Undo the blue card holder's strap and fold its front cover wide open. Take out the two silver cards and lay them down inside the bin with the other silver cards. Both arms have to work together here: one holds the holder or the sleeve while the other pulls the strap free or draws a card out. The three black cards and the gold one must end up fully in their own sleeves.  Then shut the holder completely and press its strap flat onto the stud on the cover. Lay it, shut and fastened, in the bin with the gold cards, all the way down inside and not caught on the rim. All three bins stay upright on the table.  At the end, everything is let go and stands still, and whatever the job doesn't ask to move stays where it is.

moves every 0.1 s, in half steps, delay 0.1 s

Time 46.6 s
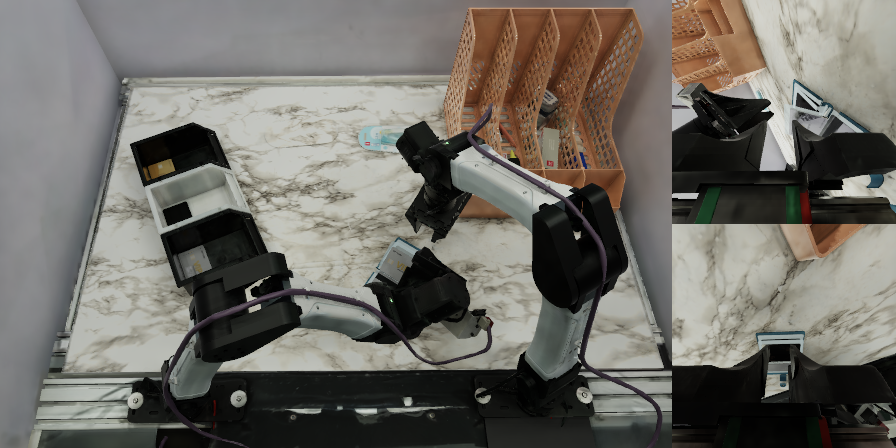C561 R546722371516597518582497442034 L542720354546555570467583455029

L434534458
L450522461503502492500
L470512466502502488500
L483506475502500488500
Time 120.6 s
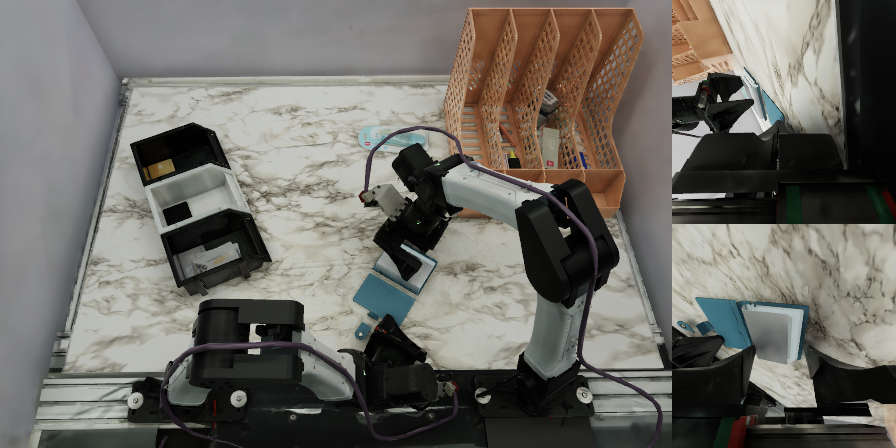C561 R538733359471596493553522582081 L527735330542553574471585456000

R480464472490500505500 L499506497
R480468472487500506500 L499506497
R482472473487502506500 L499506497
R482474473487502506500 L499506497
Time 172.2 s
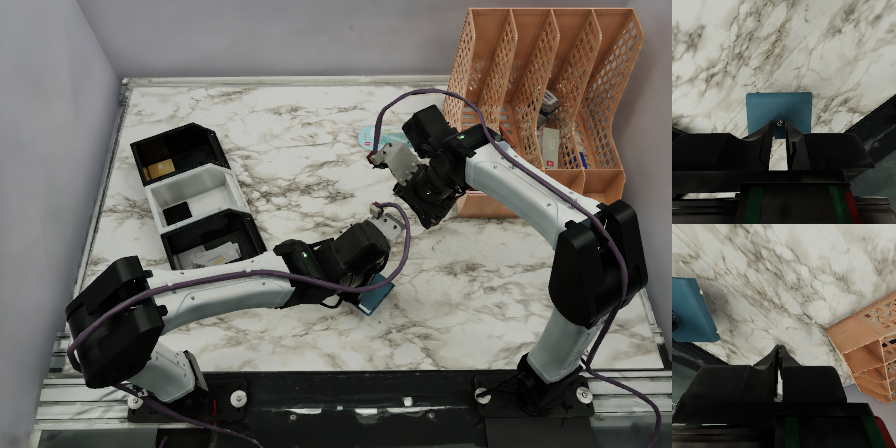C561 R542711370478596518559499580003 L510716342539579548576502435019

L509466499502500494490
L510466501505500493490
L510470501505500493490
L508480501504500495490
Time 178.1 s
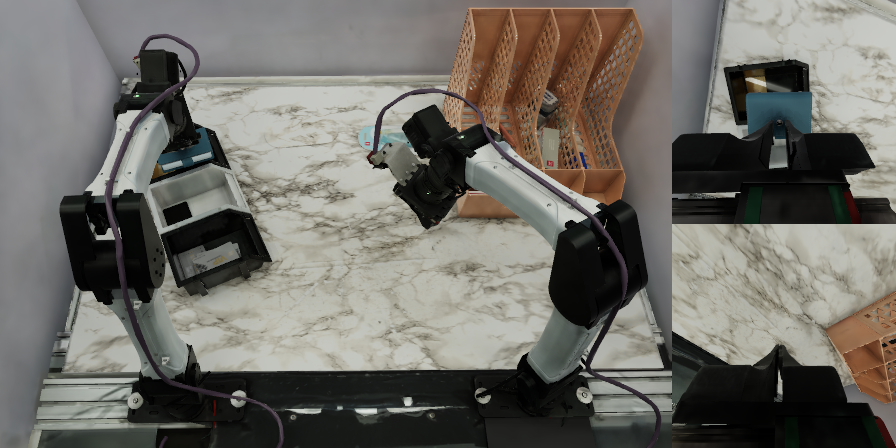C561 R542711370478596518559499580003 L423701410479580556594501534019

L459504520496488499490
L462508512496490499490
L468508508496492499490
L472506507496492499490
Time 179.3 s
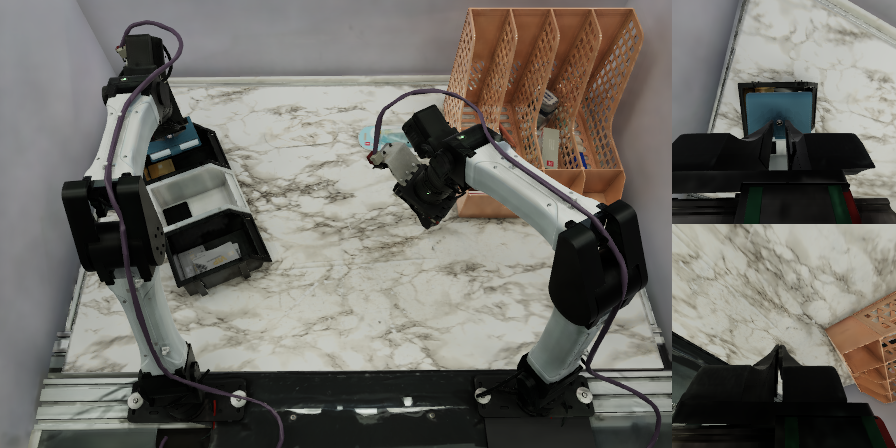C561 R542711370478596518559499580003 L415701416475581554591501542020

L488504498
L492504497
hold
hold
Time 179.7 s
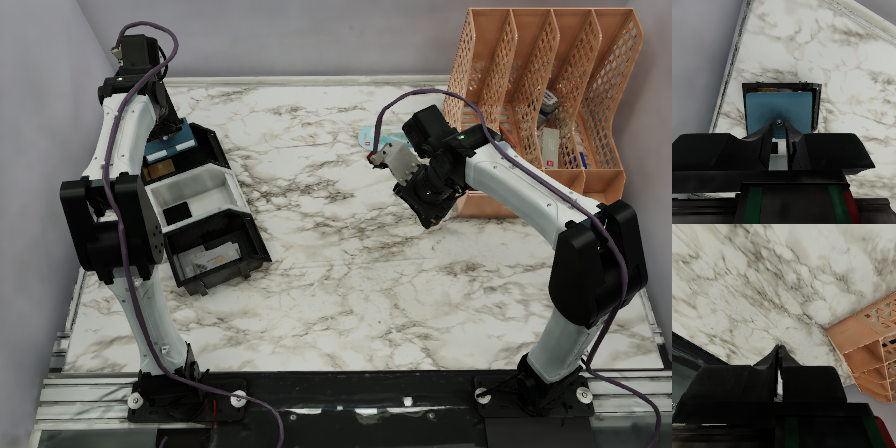C561 R542711370478596518559499580003 L413702416474581552590501543020

L504500501
L504500501
L504500501
L504500501
L504500501
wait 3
L504520501
L504538501496500499490
L505558504494500498490
L506576502491500497490
L507588498489500496490
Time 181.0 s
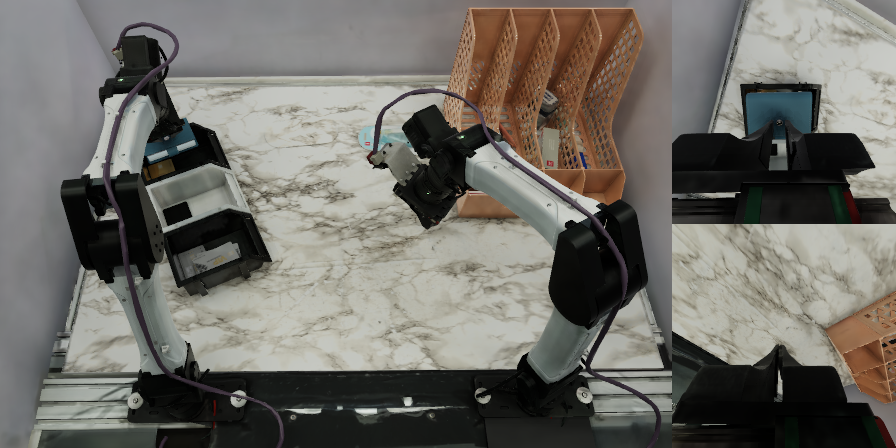C561 R542711370478596518559499580003 L413704417475582552590501543020

L507586498491500495490
L506580500493500495490
L506572502
L506554502
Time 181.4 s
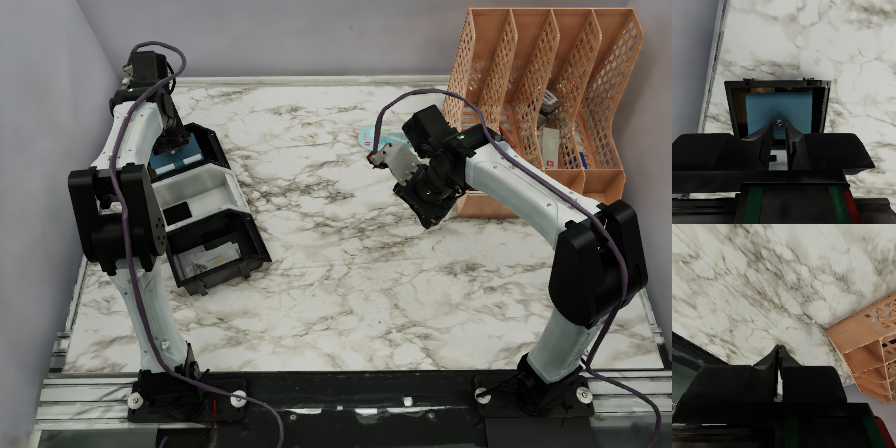C561 R542711370478596518559499580003 L414715417476585547590501543020

L504550499499500497490
L504544499
L504538499
L504542495
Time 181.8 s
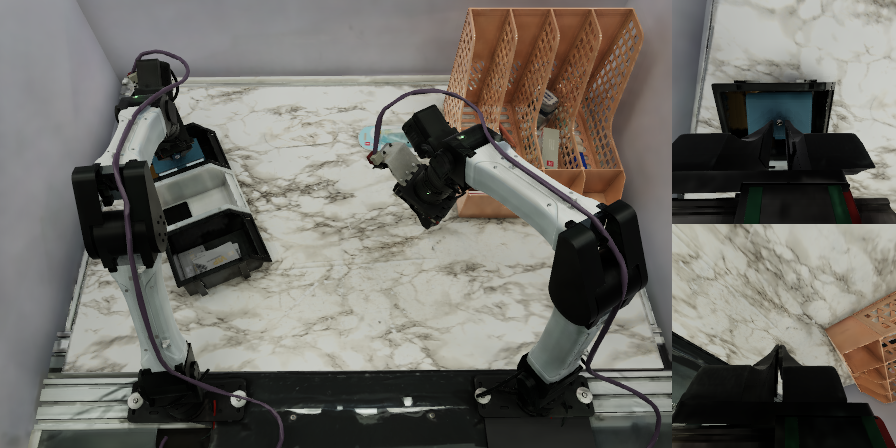C561 R542711370478596518559499580003 L414720417477585547590501543020

L505540493
L504540495
L505540493
L505540493
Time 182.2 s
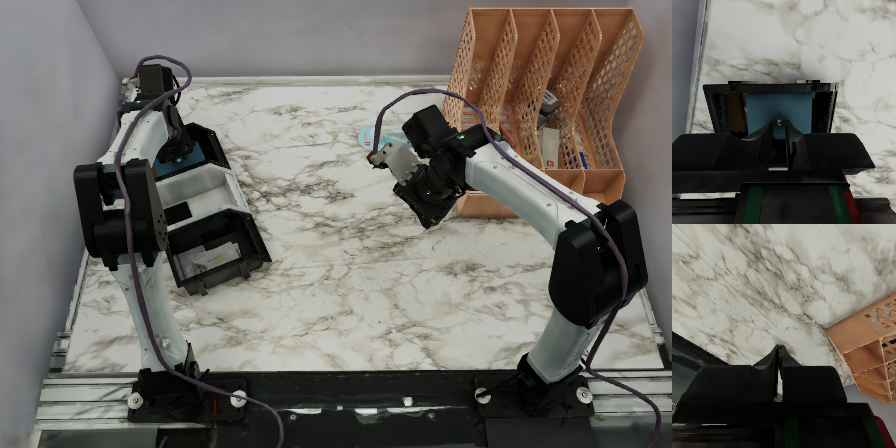C561 R542711370478596518559499580003 L414723418477585547590500543020

L503540492
L503534492
L503528492
L505522491
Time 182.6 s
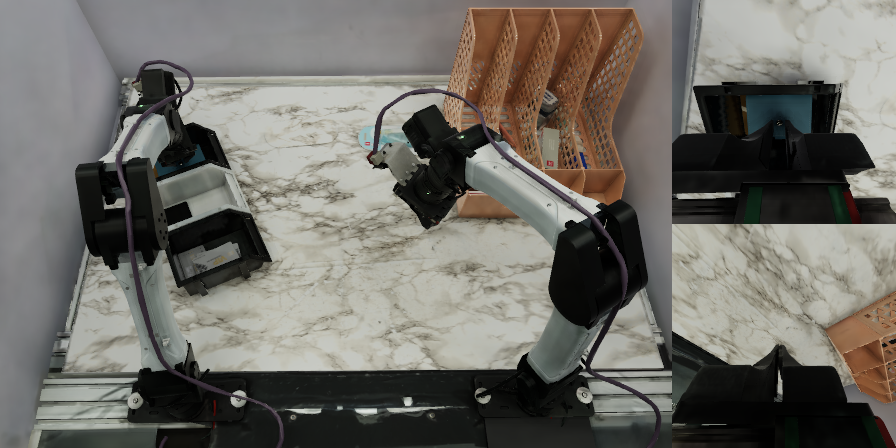C561 R542711370478596518559499580003 L414726418477585548590500543020

L503522491
L504522489
L504522489
L504520489
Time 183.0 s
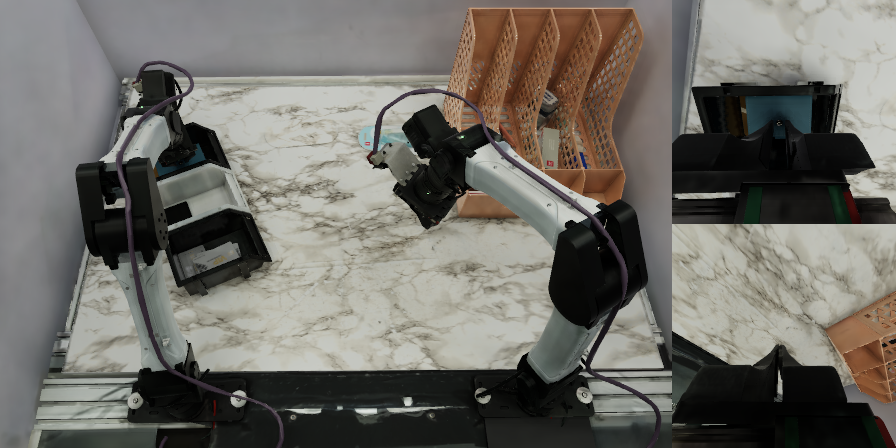C561 R542711370478596518559499580003 L414726418477585548590500543020

L502516488494500498490
L501510490
L501508492
L503508491
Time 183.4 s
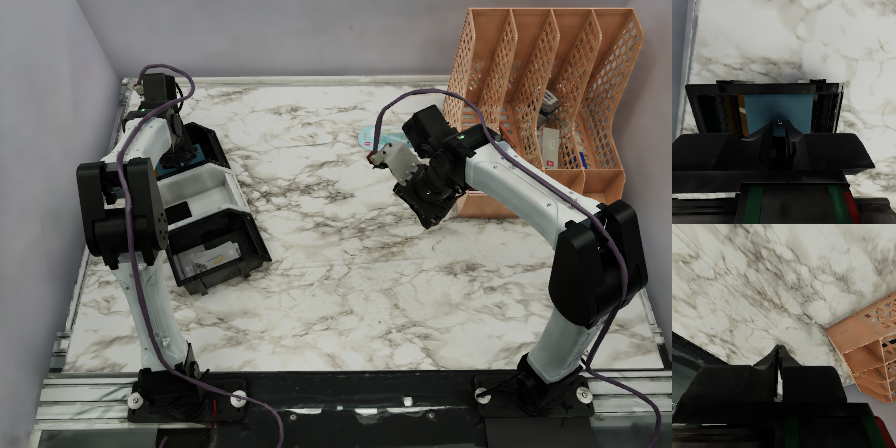C561 R542711370478596518559499580003 L414727418477585548590500543019

L503508492
L501508492
L501508492
L503506492
L503506492
L503506492
L501506492
L501506492
L501506492496500501517
L501506492496500501517
L500506494496500501517
L497502497
L494502498
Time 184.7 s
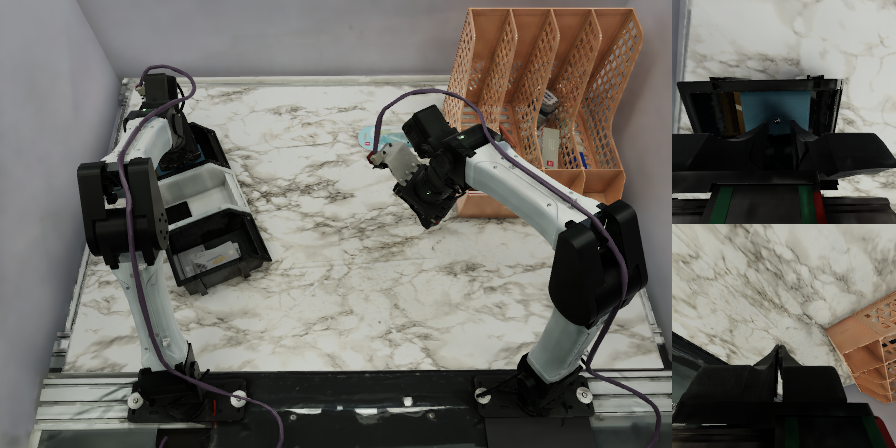C561 R542711370478596518559499580003 L415728417479585547591499542035

L494502500
L494502500
L494502498
L494502498
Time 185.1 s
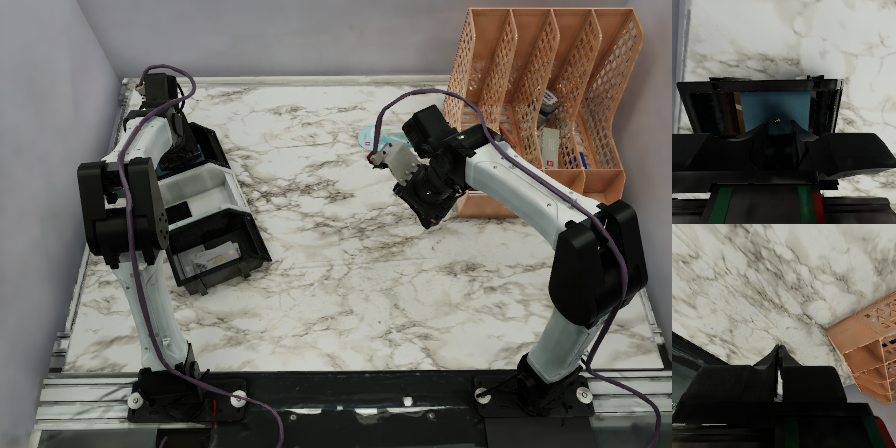C561 R542711370478596518559499580003 L415728417479586547591499542035

L494470498503498503500
L495438496507498505500
L495406496510498508500
L496376499514498507500
L502344501523500508500
L503346516530500506500
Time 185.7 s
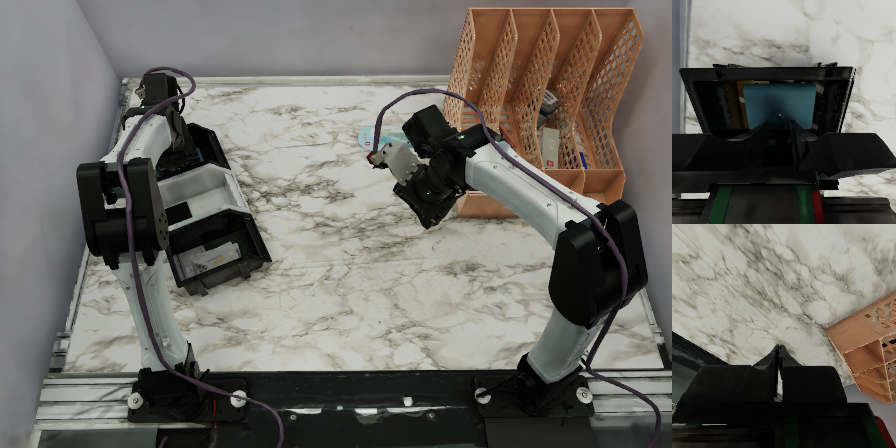C561 R542711370478596518559499580003 L415727412477589540590504543036

L503358527534502506500
L504348531538502507500
L515338512536502506500
L514346514536502506500
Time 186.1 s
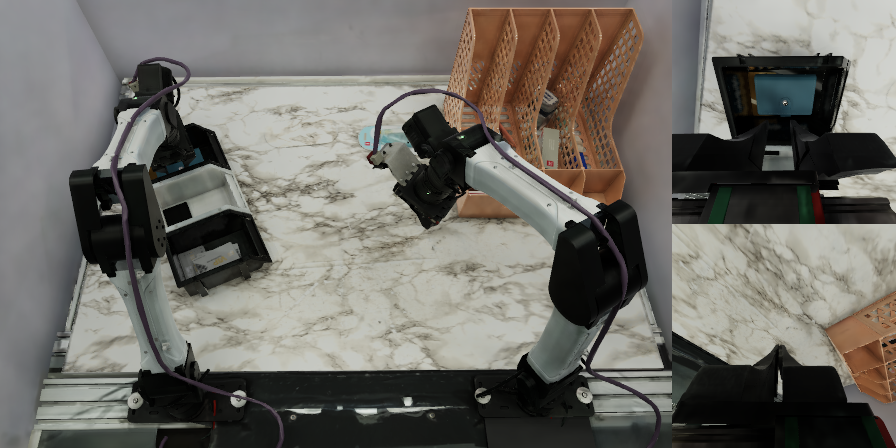C561 R542711370478596518559499580003 L415719409476589539590505543036

L515354522539502505500
L521346512539502505500
L517372517535500504500
L514384520533500503500
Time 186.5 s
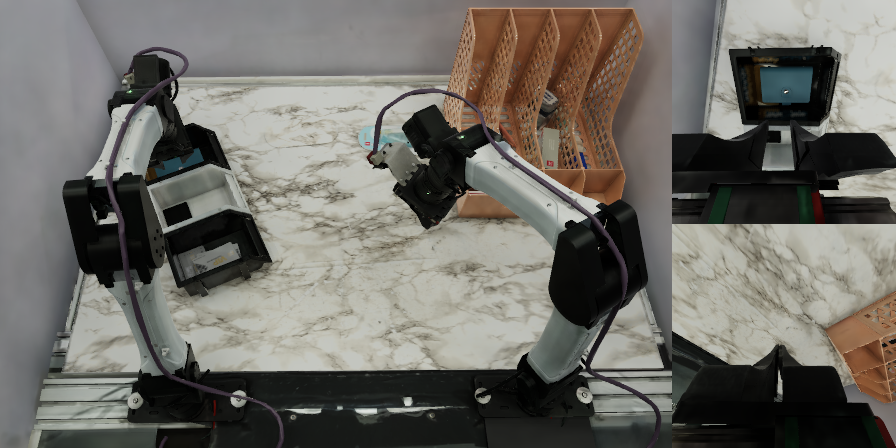C561 R542711370478596518559499580003 L416710405475588540590506543036

L510394531535500502500
L506402538537500502500
L505406540537500502500
L505406540537500502500
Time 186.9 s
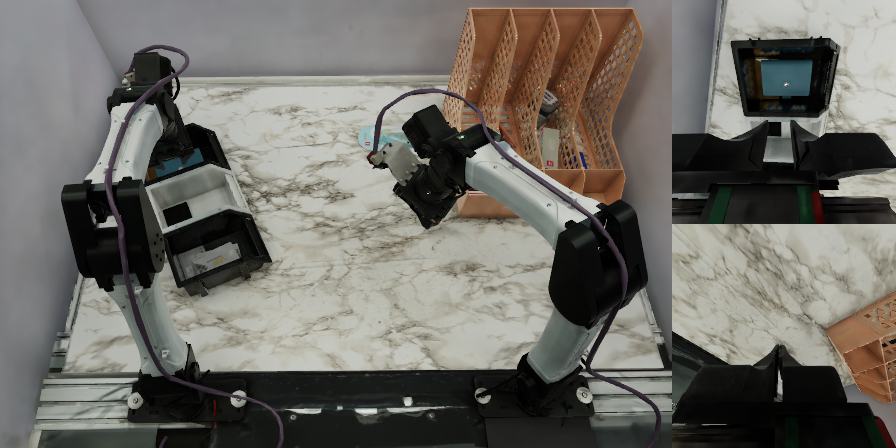C561 R542711370478596518559499580003 L418708403475589539590506543036

L503410539537500502500
L504422537533500503500
L500450530523500502500
L500482519510500501500
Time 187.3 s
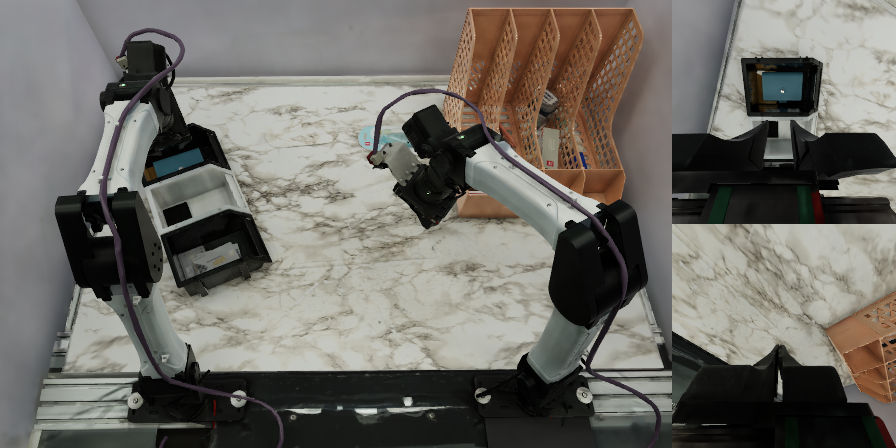C561 R542711370478596518559499580003 L418697407474583550590502543036

L499508510
L499518502
L500520500
L501520498
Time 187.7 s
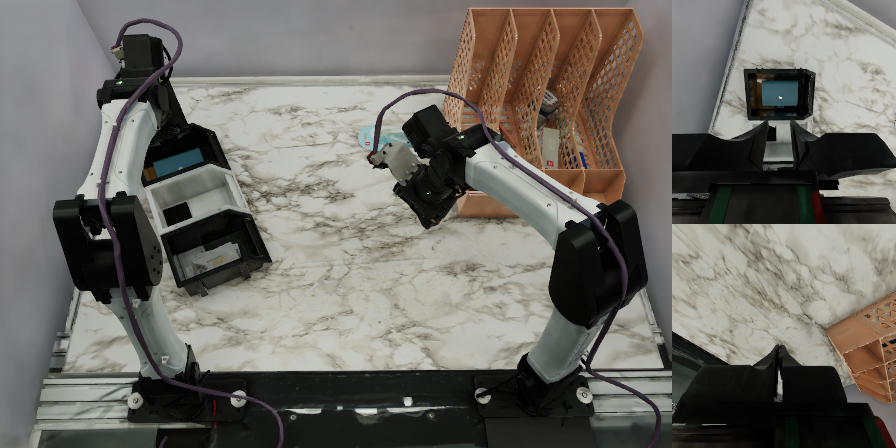C561 R542711370478596518559499580003 L418694409474580554590500543036

L501518498
L501518498
L501514498
L501508498
L499504497
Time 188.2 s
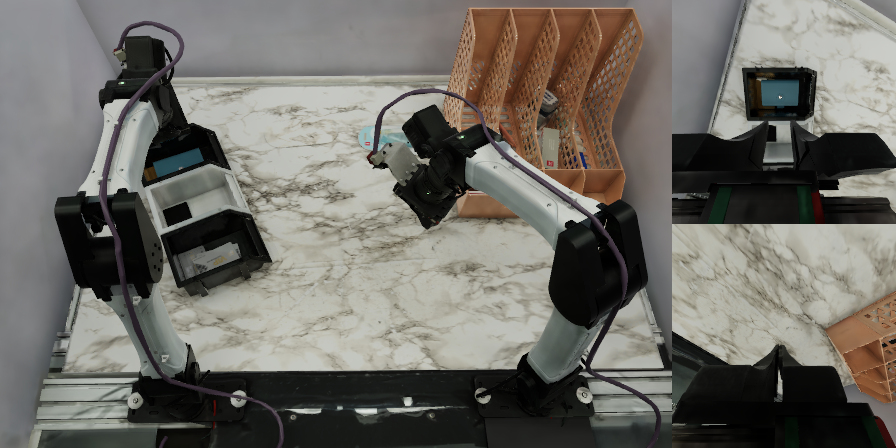C561 R542711370478596518559499580003 L418696409474581553590501543036

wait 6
L512500470
L526500443496500499500
L537498418494502498500
L543480409
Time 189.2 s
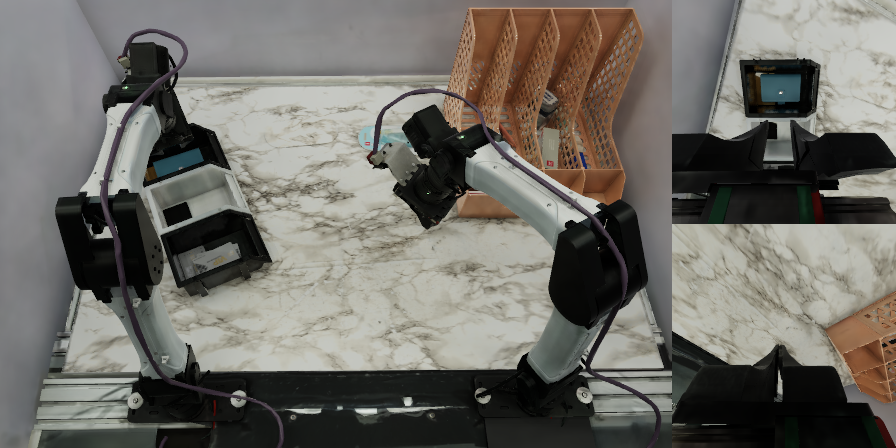C561 R542711370478596518559499580003 L419699406474582550590502543036

L541470406503498497500
L538474405501496496500
L536486403497496497500
L537496401493496495500
